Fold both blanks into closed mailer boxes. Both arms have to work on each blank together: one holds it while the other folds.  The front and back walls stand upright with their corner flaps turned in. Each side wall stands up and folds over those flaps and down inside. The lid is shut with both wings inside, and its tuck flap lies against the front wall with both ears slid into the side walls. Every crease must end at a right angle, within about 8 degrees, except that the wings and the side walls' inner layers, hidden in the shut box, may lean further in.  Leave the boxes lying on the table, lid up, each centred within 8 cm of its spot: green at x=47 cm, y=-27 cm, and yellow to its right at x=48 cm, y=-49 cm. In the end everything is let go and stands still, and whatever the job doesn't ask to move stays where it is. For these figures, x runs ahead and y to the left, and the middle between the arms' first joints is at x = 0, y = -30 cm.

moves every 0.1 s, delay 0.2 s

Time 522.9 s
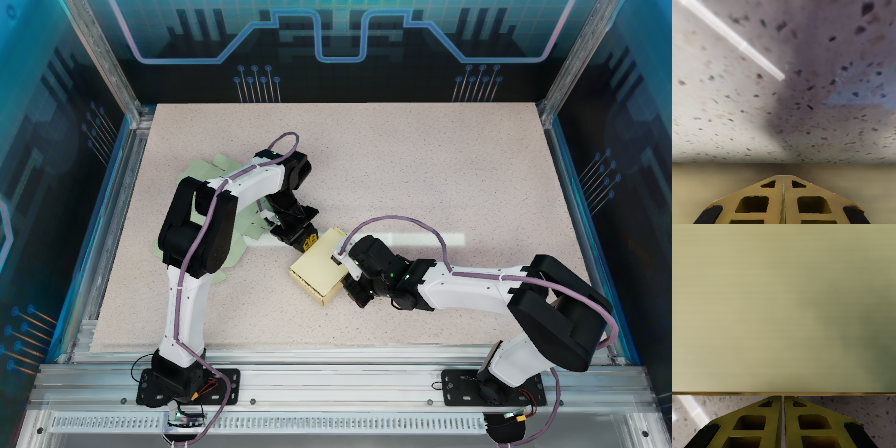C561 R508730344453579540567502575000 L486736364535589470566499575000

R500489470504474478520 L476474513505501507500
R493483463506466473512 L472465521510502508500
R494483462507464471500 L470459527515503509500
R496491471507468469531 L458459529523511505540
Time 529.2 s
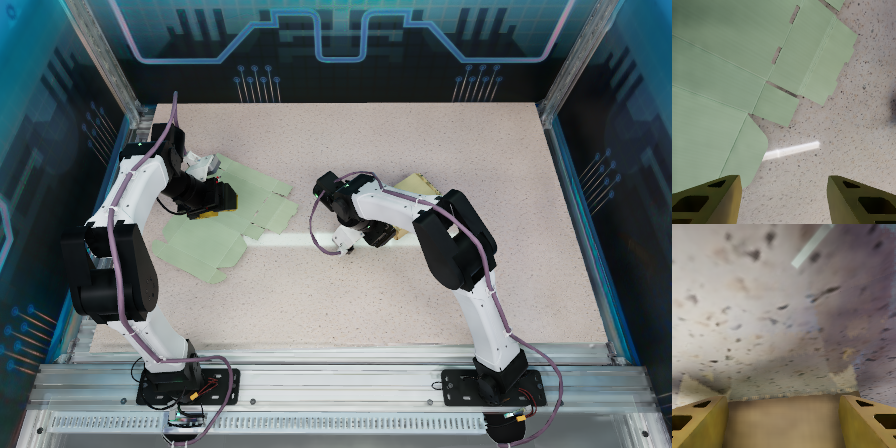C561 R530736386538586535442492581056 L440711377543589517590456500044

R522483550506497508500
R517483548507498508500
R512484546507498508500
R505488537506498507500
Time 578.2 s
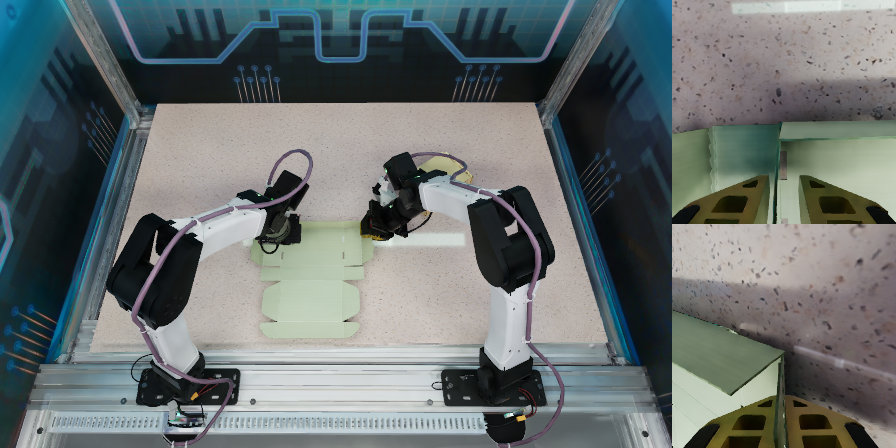C561 R517734374443582500582557496000 L469732375502593537600499497015

R500503500 L500502499
R500502500 L500502499
L500502499
L500502499
L500502499
L502502499
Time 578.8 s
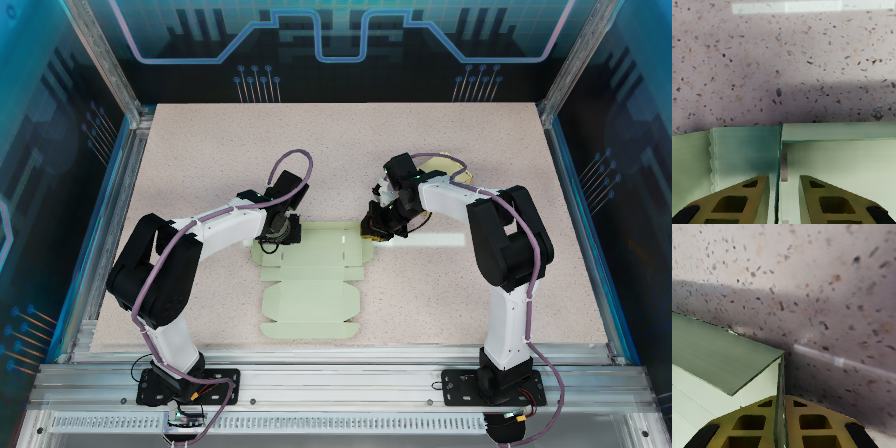C561 R517734373443582500582557496000 L469732375501593537600500497015

L504501499
L505501500
L505501501
L505501501
L505502500
L504504498
L503505498
L500505500
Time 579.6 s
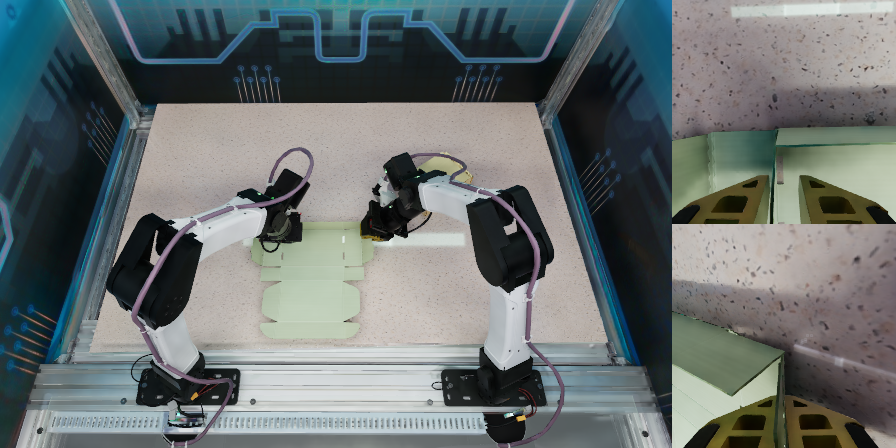C561 R517734373443582500582557496000 L470731375502592538600499497015

L498505503
L497504508
L497502513
L498502511
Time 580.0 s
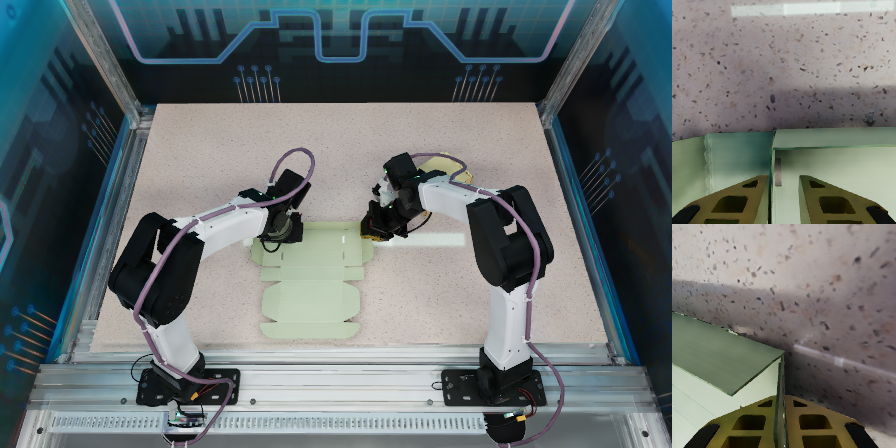C561 R517734374443582500582557496000 L470732376502592538600499497015

L497503507
L497504503
L497504502
L497503502
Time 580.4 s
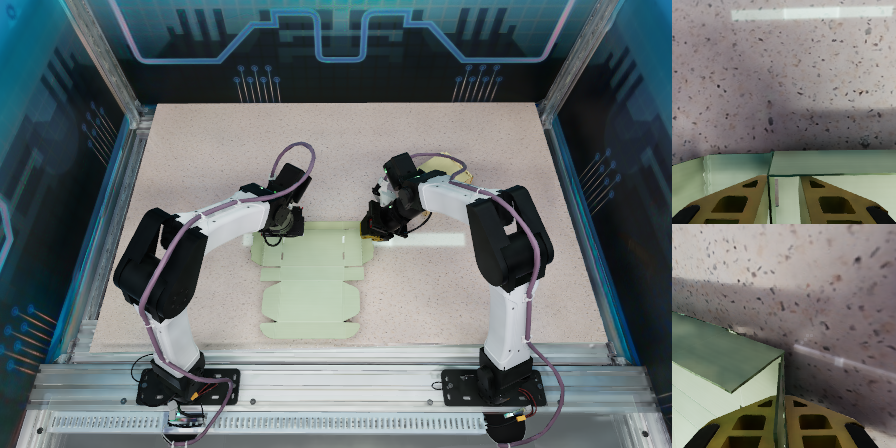C561 R517734374443582500582557496000 L470731379502592539600499497015

L496503500
L497504499
L496505498497500500500
L496505498497500500500
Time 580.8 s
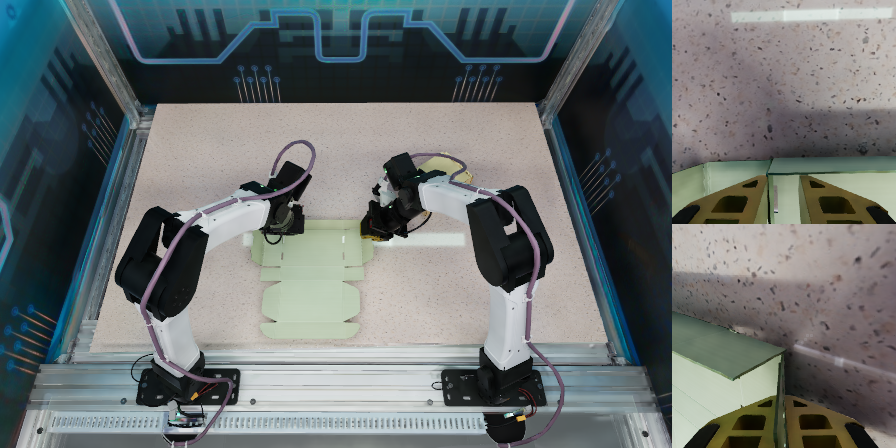C561 R517734374443582500582557496000 L471731381502592540600499497015

L497505497497500500500
L498505497497500500500
L500504496
L500502497
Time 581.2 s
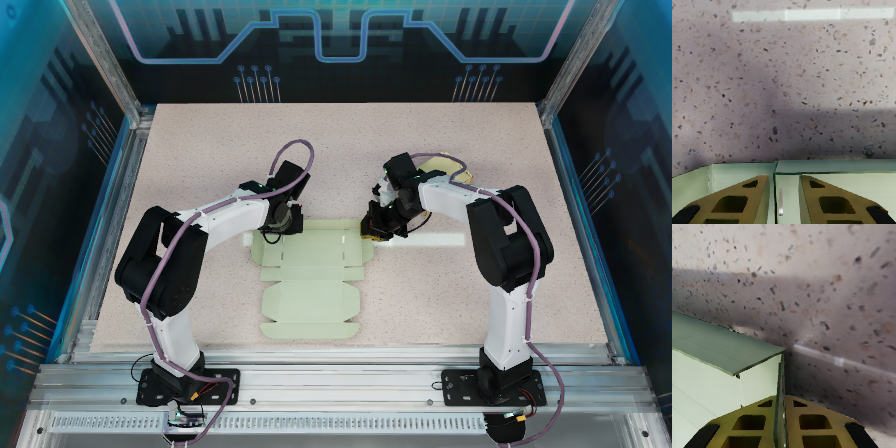C561 R517734374443582500582557496000 L470732381501592539600500498015

L501501498
hold
hold
hold
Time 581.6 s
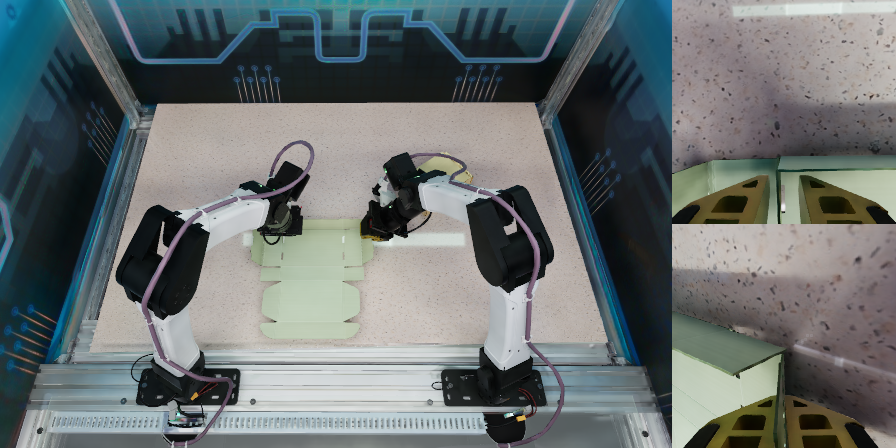C561 R517734374443582500582557496000 L469732380501593537600500498015

hold
hold
L499493498
L498486496499500501500
L498480495
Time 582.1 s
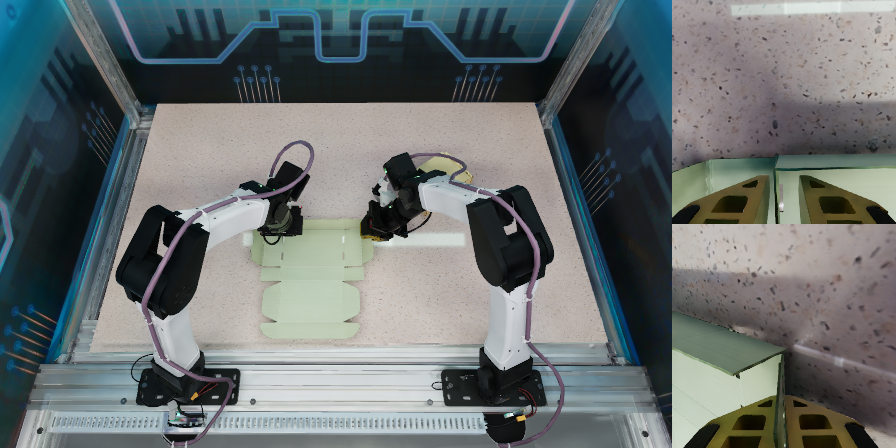C561 R517734374443582500582557496000 L469733380502593537600499497015

L499474495500502501500
L502477495498514503516
L504479496496526505516
L507482498494540507508
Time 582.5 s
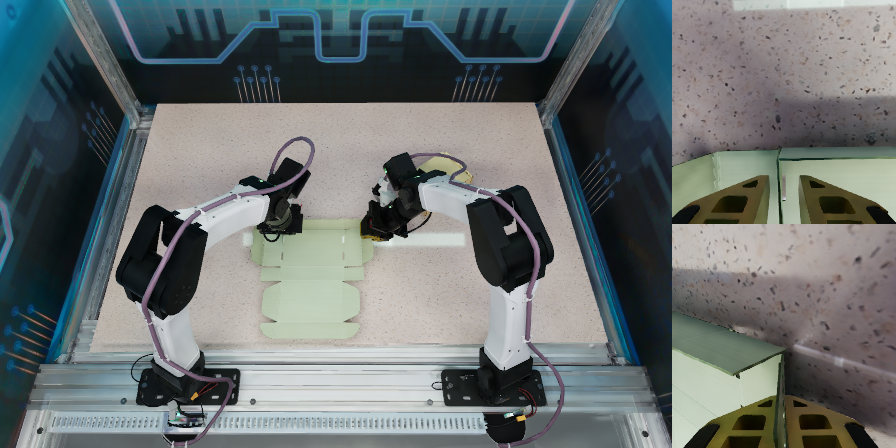C561 R517734374443582500582557496000 L469730379500594534600502495023

L508486498492548508500
L508494497490556509500
L509502495487561509500
L509506493487564508500
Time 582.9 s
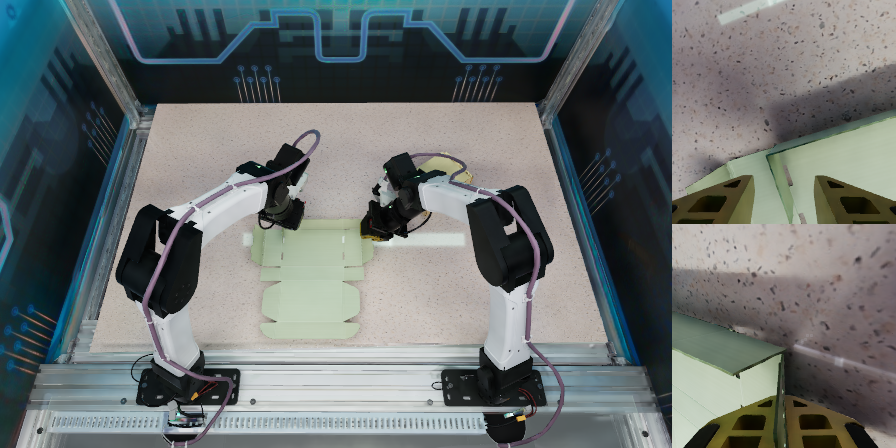C561 R517734374443582500582557496000 L473723382507596528589507455031

L509505492488565505500
L509504492490563502500
L509503492491560500500
L508504492492551498500
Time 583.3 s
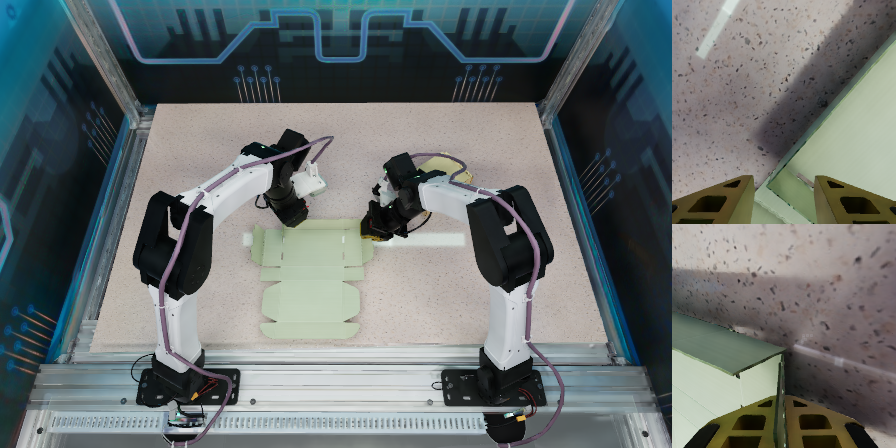C561 R517734374443582500582557496000 L476724384512598513548505412031

L508505492493544497500
L505504491495529497500
L503503492496516498500
L502512492497507498500
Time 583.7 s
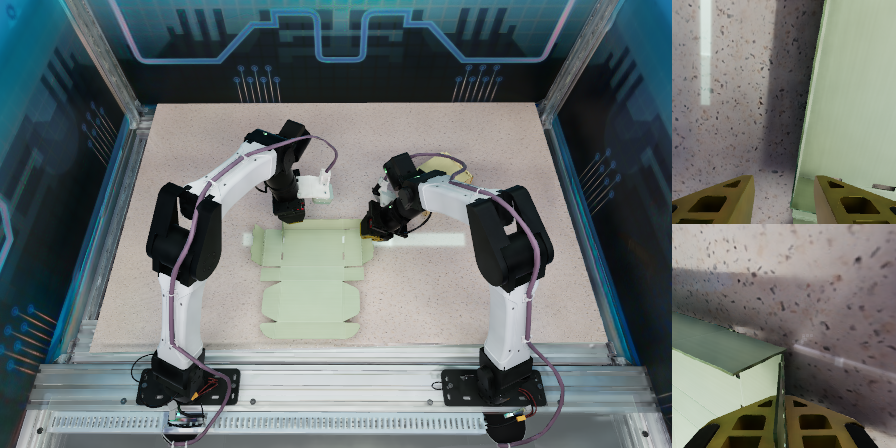C561 R517734374443582500582557496000 L479725385516599502506502400031

L502521494497504498500
L502530493497502499500
L500539491496501499500
L500532490496501499500
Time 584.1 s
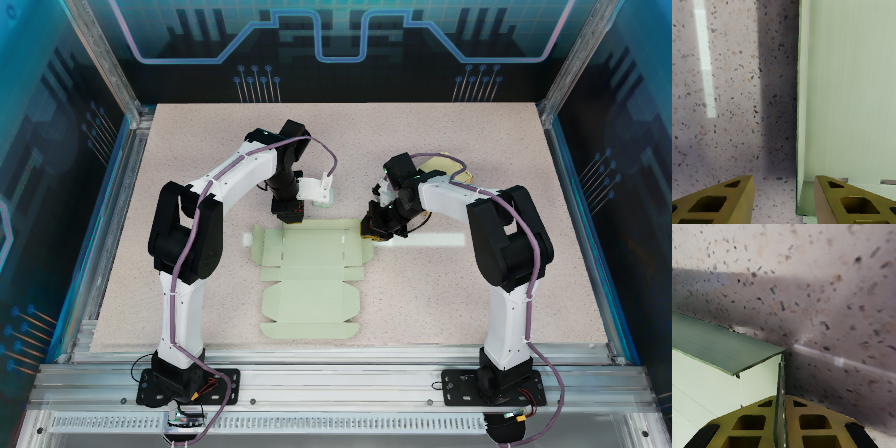C561 R517734374443582500582557496000 L479727385517598502500502400031

L501521492496501499500
L502510495
L502508495
L502508494
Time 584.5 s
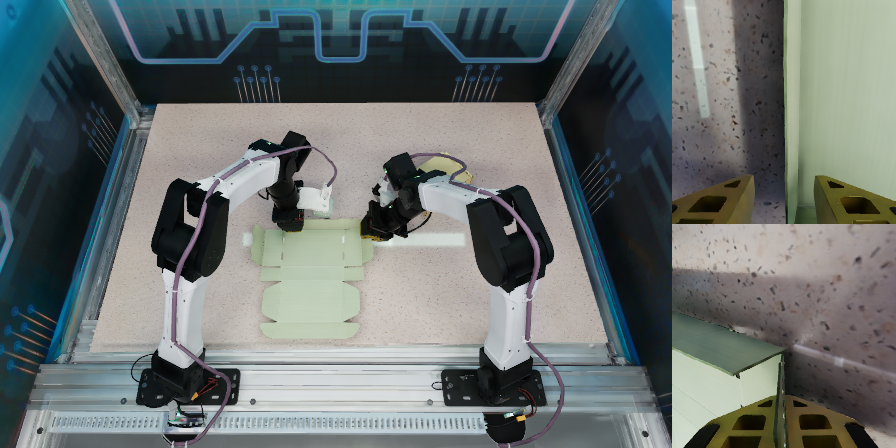C561 R517734374443582500582557496000 L478733383516599499499499400031

L502508495
L502507495
L501507494
L500506495
L499504496
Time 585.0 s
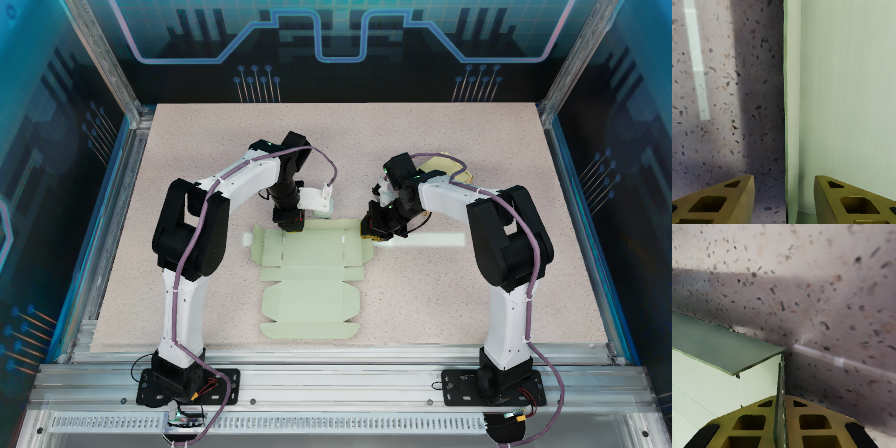C561 R517734374443582500582557496000 L479734383518598499499499400031

L500502498
hold
hold
L499501498501500500495
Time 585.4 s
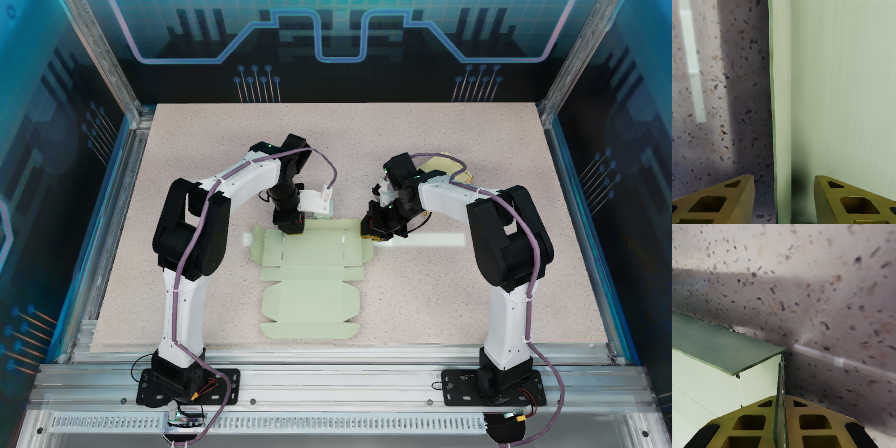C561 R517734374443582500582557496000 L479735382518598497499497400031

L499500498501500500495
L500499498501500500490
L501494500503500500493
L502493501503500500490
L501493500502500500490
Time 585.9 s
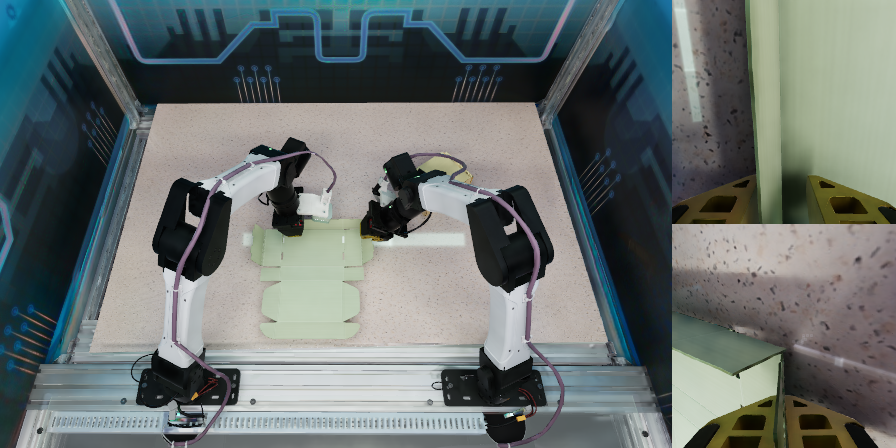C561 R517734374443582500582557496000 L478737381517598496499496400022

L502491502503500500491
L502490502503500500494
L502491502503500500495
L502490502503499500495
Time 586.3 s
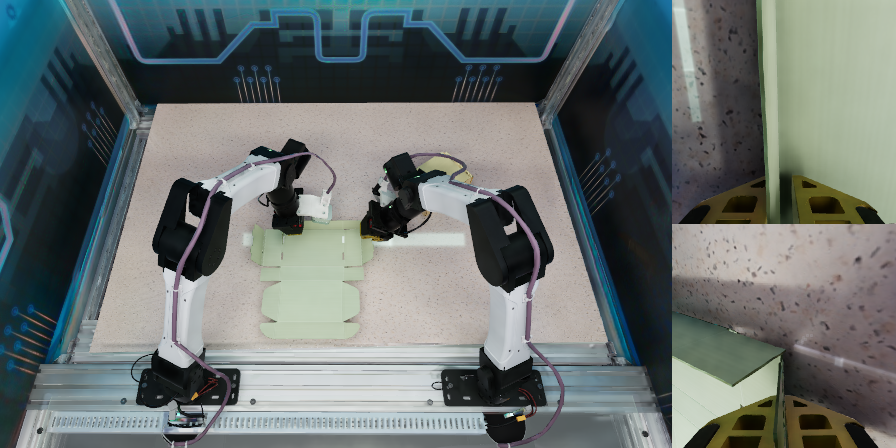C561 R517734373443582500582557496000 L478738380517598496499496400005

L500491501
L500491502
L499491502502499500523
L499491502502500500523
